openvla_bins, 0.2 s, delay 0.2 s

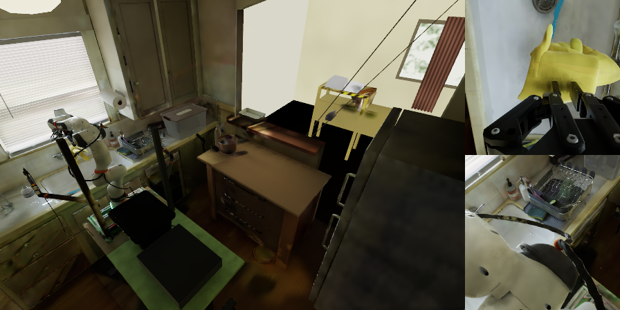R -1431 -94 2120, -2 82 57, -78 -36 50, 16. Camera 1621, 0 -82 -57

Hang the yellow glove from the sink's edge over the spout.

122 128 147 128 128 128 1
